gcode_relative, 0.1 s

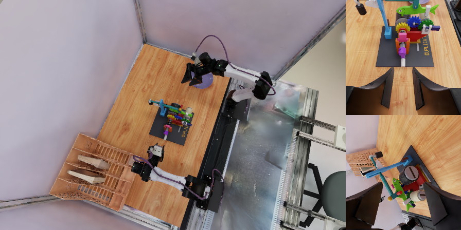R 327 -271 197, 75 31 -59, -48 -37 -80, 83. L 346 153 176, 2 -97 -24, -100 -2 0, 32. Camera 214 303 1349, 10 -28 -95, -94 -34 0

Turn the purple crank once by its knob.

T1 G91 G1 X0.0 Y0.0 Z0.0 A0.0 B0.0 C0.0 S84.0
